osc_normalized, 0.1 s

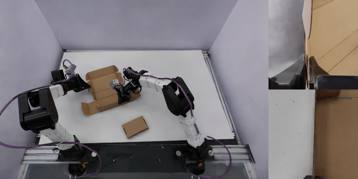R 292 101 46, -36 74 -57, 93 36 -12, 2. L 394 302 70, 67 -48 -57, -5 -80 60, 1. Camera -110 9 862, 51 0 -86, 0 -100 0

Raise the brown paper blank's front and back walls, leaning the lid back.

[-0.023, -0.067, -0.004, 0.005, -0.010, -0.033, 1.00, 0.000, -0.078, -0.001, 0.008, 0.001, -0.031, 1.00]
